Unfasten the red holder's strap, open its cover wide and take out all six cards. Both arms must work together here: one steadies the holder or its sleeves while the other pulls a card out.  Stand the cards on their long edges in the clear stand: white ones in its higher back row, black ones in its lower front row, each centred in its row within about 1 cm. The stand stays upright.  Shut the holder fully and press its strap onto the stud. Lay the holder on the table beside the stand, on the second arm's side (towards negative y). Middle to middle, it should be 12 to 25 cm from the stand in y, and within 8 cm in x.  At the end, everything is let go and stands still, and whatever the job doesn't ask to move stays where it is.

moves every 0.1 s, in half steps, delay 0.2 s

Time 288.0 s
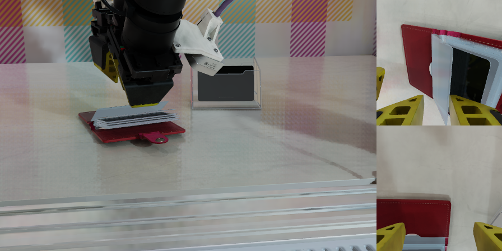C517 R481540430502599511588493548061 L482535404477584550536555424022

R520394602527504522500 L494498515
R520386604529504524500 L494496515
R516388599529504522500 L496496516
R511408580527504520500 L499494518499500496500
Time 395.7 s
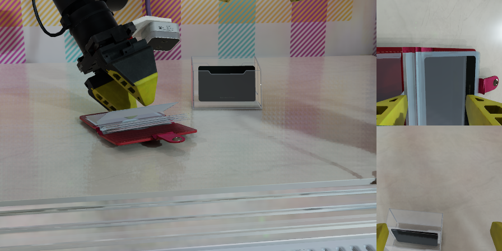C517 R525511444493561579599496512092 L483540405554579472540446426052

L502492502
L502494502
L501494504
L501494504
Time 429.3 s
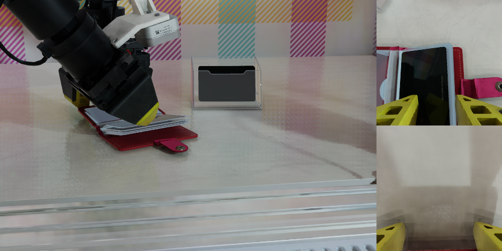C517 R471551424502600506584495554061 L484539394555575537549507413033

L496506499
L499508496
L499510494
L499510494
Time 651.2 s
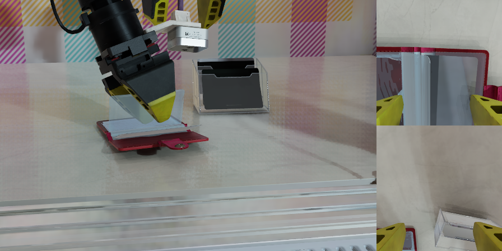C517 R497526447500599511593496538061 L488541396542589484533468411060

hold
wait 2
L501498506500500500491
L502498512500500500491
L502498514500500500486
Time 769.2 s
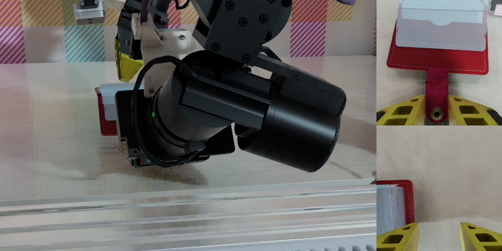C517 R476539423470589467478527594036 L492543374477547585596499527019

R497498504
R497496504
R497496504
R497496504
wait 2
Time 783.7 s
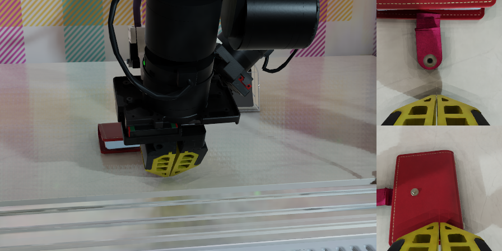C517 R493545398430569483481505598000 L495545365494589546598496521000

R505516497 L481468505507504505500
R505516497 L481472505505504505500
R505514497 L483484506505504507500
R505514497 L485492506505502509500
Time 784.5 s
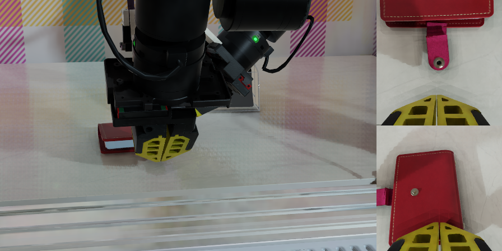C517 R493545398430569483481505598000 L493541365493588547598498519000

R505514497
R505516497
R505516497 L502504498
R505516497 L502504498
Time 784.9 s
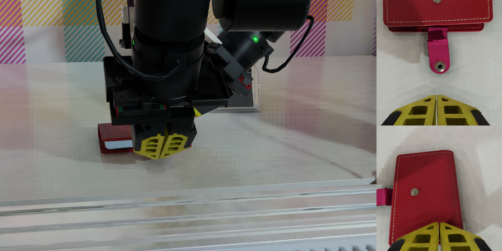C517 R493545398430569483481505598000 L493541365492587548598498519000

R505514497 L502504500
R505514497
R505516497
R505516497
R505516497
R505514497
R505516497
R505514497
R505514497
R505516497
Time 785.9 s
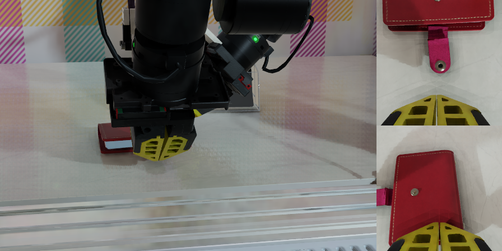C517 R493545398430569483481505598000 L493541365492587548598499519000

R505514497490504503500 L503510505
R504514499478504511500 L505520511
R506514497469506518500 L504524515
R507514493461506521500 L504524517
R509514493461506521500 L499518518
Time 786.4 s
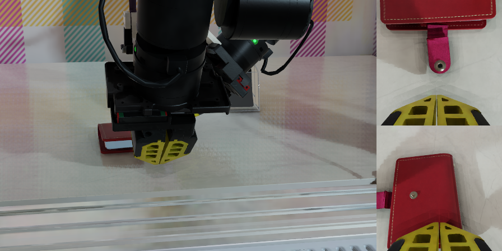C517 R492544398426564480481509598000 L493543365491587548598499519000

R509516493459506519500 L496516516
R509516491470506512500 L492514515
R509518491479504503500 L488512516
R511520493486504496500 L485508518
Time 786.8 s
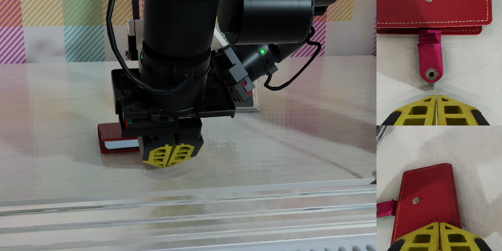C517 R491543398418550473481521596000 L494544368493587548598497521000

R511522493489504492500 L484504516
R511522493491504491500 L486496516
R511522493493504491500 L486490516
R511522493493502491500 L488482516500504500500
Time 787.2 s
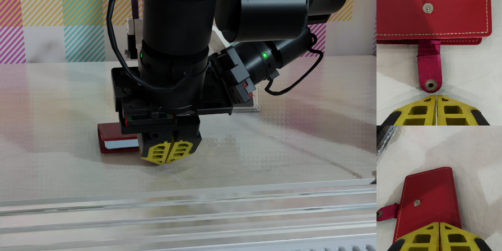C517 R491543398416547472482525595000 L494544370492587548598497521000

R511522493493502491500 L490476517501504496500
R511522493493502491500 L489470519499504490500
R511522493493502491500 L488466525498504486500
R511522493493502491500 L488468525494504483500
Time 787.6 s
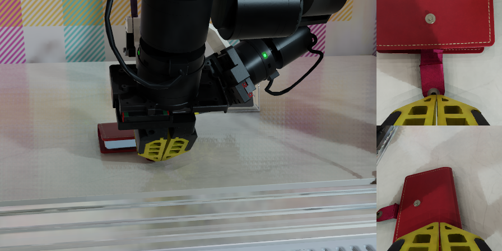C517 R491543398416546472482525595000 L493543373492587548598498521000

R511522493493502491500 L493474521491506481500
R511522493493502491500 L496482518487508478500
R511522493493502491500 L498486516483510477500
R511522493493502491500 L503488506487510480500
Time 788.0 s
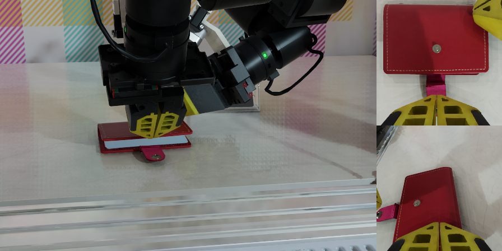C517 R491543398416546472482525595000 L490539378496588547597493522000

R511522493493502491500 L507492505486510482500
R511522493493502491500 L508496503486512482500
R511522493493502491500 L507496507484510482500
R511522493493502491500 L507496511486508482500
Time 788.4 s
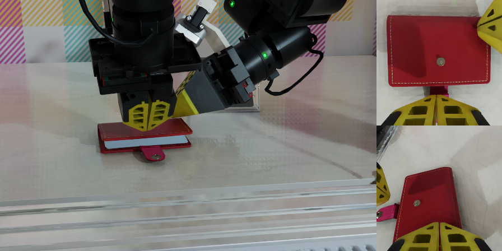C517 R491543398416546472482525595000 L488539380500591541597490522000

R511522493493502491500 L509494509488510484500
R511522493493502491500 L511494506490510484500
R511522493493502491500 L516492502492510485500
R511522493493502491500 L518490501496508485500
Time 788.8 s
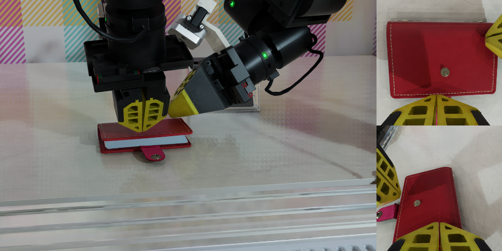C517 R491543398416546472482525595000 L486539383502593536597490522000

R511522493493502491500 L518490499498508486500
R511522493493502491500 L518488501498506486500
R511522493493502491500 L518488501500506486500
R511522493493502491500 L516488500500506488500
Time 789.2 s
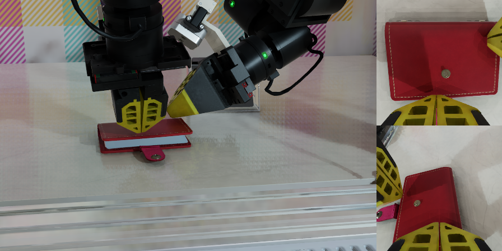C517 R491543398416546472482525595000 L487540383503594534597490521000

R511522493493502491500 L514488502500504488500
R511522493493502491500 L508490501499502492500
R511522493493502491500 L502496500
R511522493493502491500
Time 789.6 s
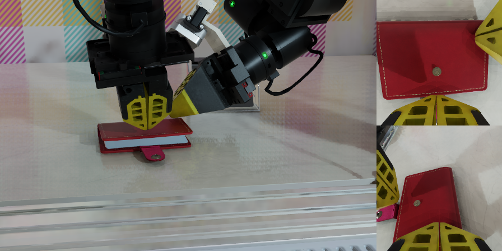C517 R491543398416546472482525595000 L489538383508594534597484519000

R511522493493502491500 L497504495
R511522493493502491500 L496502497
R511522493493502491500
R511522493493502491500
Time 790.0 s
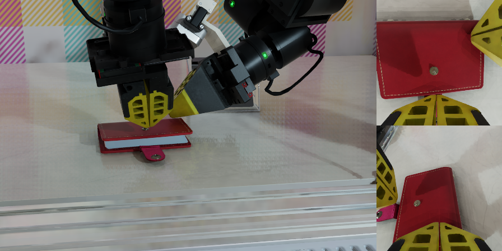C517 R491543398416546472482525595000 L489538383509594533597484519000

R511522493493502491500
R511522493488500484500 L502498486503514508522
R511522495483498479500 L506496473504528515522
R508522497480496473500 L507494463507540523516
R509524495478494471500 L506492460508546527500
R513526492478494469500 L497492467510546532500
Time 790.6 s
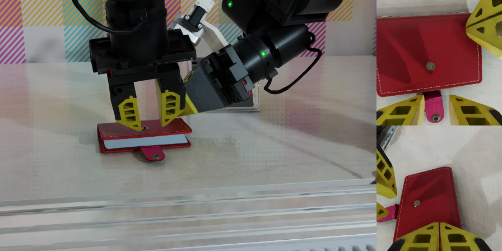C517 R491543399418548469482530594000 L491538380511594533599486509022

R516524488478492469500 L493490475511546534500
R518524486478492469500 L495490481513546534500
R518524486478490467500 L496488483513548534500
R521524483484492473500 L500488488513548534500
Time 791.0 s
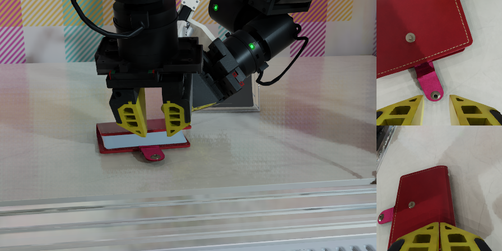C517 R490543400423552463483538591000 L491538374508594533599497485022

R521524483489494478500 L499492492513550536500
R523524479492496483500 L497496495513550536500
R521524481492496483500 L494500497513550538500
R521524481492496483500 L492506499513550540500
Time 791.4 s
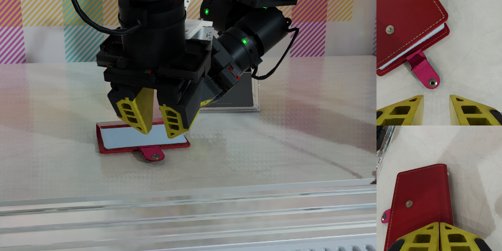C517 R489543400426554460482542589000 L493536371506593536592508462022

R521524481492498483500 L494508501513550540500
R521522481492498483500 L493510505513550540500
R521522481492498485500 L493508507513550540500
R521522483492500485500 L493510509513552540500
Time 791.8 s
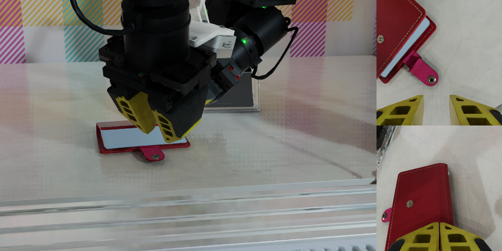C517 R489543400426554459482543589000 L492537370504592538579521442022

R521520483492500485500 L495512509513552538500
R521522483492500485500 L495516509515552538500
R521522483492500485500 L495518507515552538500
R520520485492500485500 L493524507515552538500
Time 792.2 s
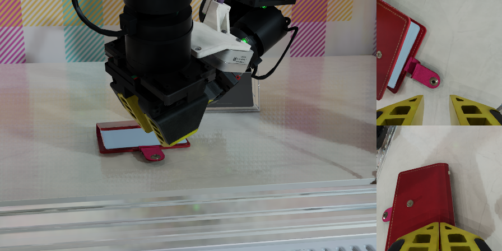C517 R490543400427554459481542589000 L492537370501591542560533427022

R520520485492500485500 L491528507513552538500
R520520485492500485500 L493530507513552538500
R520520485492500485500 L495528507515552538500
R520520485492500485500 L497524508512538530500
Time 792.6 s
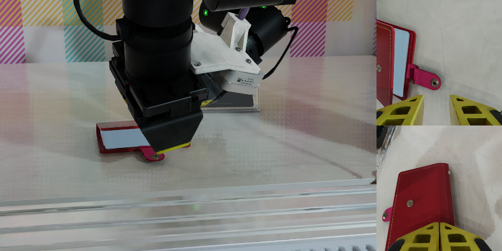C517 R490543400427554459481542589000 L492539371500589545535542416022

R520522485492500485500 L497518508511524522500
R520522485490500484500 L497514508508512515500
R520520485490500482500 L495514505508508513500
R518520484490502484500 L494516503507504511500
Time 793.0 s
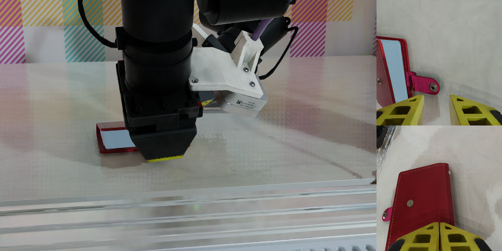C517 R490543400427554459481542589000 L492540371500588547519546413022

R520520485492502485500 L494516503507504511500
R520522485492502485500 L494512503505502509500
R520522485492502485500 L495506503503500506500
R518520484492502485500 L498502502
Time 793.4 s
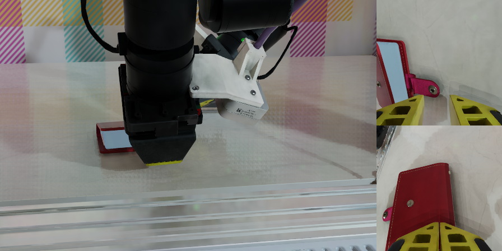C517 R490543400427554458481542589000 L492541371497587549515548414022

R520520485492502485500
R520522485492502485500
R520522485492502485500
R520522485492502485500
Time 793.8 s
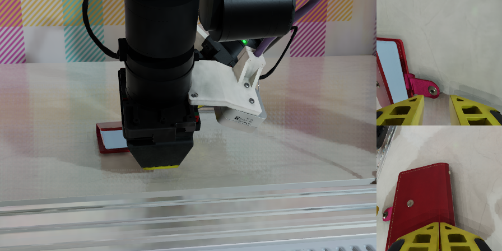C517 R490543400427554458481542589000 L491542371496587550514550414022

R520520485492502485500
R520520485492502485500
R520522485492502485500
R520522485492502485500
R520520485492502485500
R518520484492502485500 L504498501
R520520485492502485500
R520522485492502485500
R520522485492502485500
R520522485492502485500 L504498501
R518520484492502485500
R520520485492502485500
R520522485492502485500
R518520484492502485500
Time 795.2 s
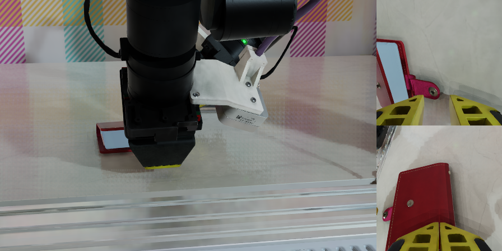C517 R490543400427554458481542589000 L492542372497587550515550414022

R516510486494502485500
R514498490496502485500
R516490484500502486500
R517482480504502486500
R520482473506502489500
R523482467503502492500
R518488470499502496500 L497502504
R514494476 L497506508
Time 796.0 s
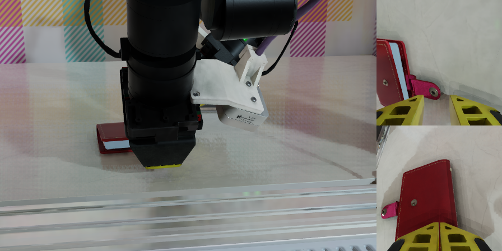C517 R491544398430560461482538591000 L492542372497587550515550415022

R509500479494502497500 L497508510
R509504481492502497500 L497510510
R509506481492502497500 L495510509
R509510479492502497500 L495510507
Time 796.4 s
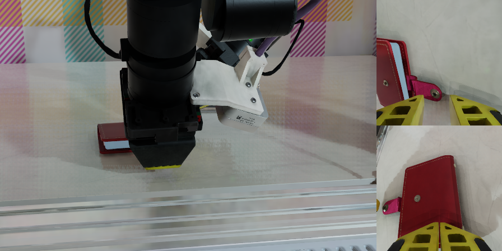C517 R492544398429560462482537591000 L492542372496587550515550415022

R509516479492502497500 L493512505
R509518481491502495500 L491512505
R509520481491502495500 L491510505
R509522479491502493500 L490510503
